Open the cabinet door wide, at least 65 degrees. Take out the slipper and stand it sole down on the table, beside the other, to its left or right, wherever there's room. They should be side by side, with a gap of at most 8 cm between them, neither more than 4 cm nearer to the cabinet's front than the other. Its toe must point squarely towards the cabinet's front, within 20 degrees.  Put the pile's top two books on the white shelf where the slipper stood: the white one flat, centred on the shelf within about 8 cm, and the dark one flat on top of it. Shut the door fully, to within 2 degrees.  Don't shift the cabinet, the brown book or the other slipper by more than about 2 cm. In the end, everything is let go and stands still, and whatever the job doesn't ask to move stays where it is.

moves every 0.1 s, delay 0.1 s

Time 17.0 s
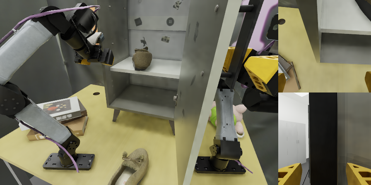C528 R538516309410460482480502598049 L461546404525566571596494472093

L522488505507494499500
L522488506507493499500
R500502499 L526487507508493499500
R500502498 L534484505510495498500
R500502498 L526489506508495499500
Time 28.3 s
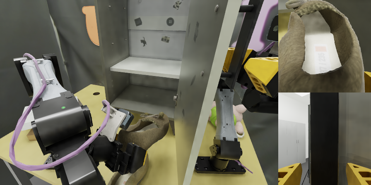C528 R538517309410460482480501598049 L496586323567550555570482431084

L490532483500498512500
L493529480499497512500
L494532473499497513500
L493528480501497512500
L495531484502496512500
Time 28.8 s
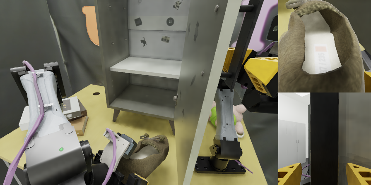C528 R538517309410460482480501598049 L496597311561558554573486433084

L500532486502495512500
L501531487502495511500
L505535493504494511500
L508536499505493509500
L513536506507493507500
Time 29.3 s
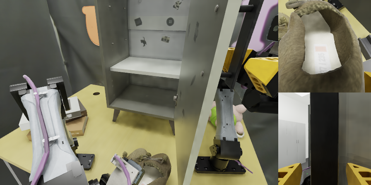C528 R538517309410460482480501598049 L500608302555563555576490436084

L516535514508492506500
L515531521509493505500
L515526522509493503500
L515522524510495502500
L515521527512495501500
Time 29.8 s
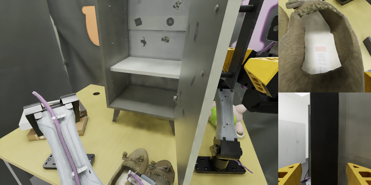C528 R538517309410460482480501598049 L507620305549561562581493442084

L515518527512496501500
L514517527513497501500
L514514520512498502500
L513511514510499503500
L511508510509500504500
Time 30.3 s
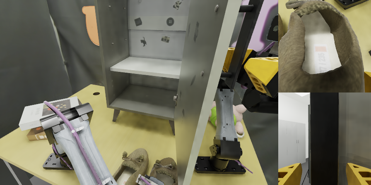C528 R538517309410460482480501598049 L514626309548557567584492446084

L506508511508501504500
L502509513509501505500
L499511514510501506500
L498514515510501507500
L497512515509500507500
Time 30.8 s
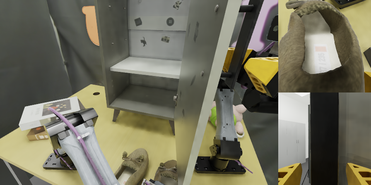C528 R538517309410460482480501598049 L517627307550555567583491445084

L496514515508500507500
L496516514507499507500
L496516515507499507500
L495515514507499507500
L495514514506499507500
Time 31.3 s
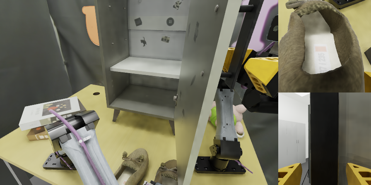C528 R538517309410460482480501598049 L517628308551554567583492444084

L495514514506499507500
L495513514506499507514
L495513514506499507510
L494512514506499507507
L493509511505499506500
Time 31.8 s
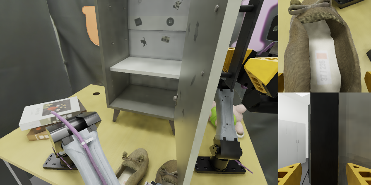C528 R538517309410460482480501598049 L518630309549554569583494445093

L493505506504500505500
L493504505503500505500
L493504505503500505500
L493503504502500504500
L494502503501499504500
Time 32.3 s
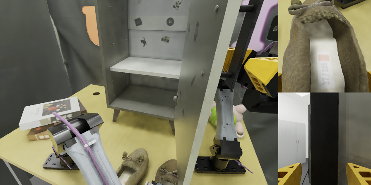C528 R538517309410460482480501598049 L517631310549552570583496444093

L495502502501499503500
L496501502500499503500
L497501501
L498500500
hold
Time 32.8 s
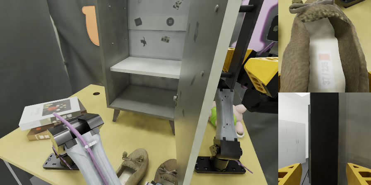C528 R538517309410460482480501598049 L516631311548552571583499444093

hold
hold
hold
hold
L496490492495500502500
L491480485492500504500
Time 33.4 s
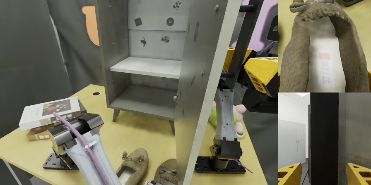C528 R538517309410460482480501598049 L516631311546553571583501445093

L487470478489500506500
L486460473486501506500
L488455471486501504500
L489453472486502501500
L493461479489503499500
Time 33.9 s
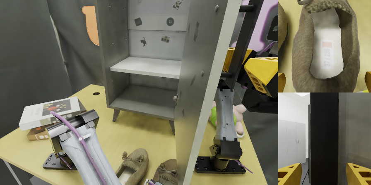C528 R538517309410460482480501598049 L511626305536566566585506448093

L496471487492503497500
L496472504493500496500
L494469517491497495500
L491465529490494494500
L497468523491495493500
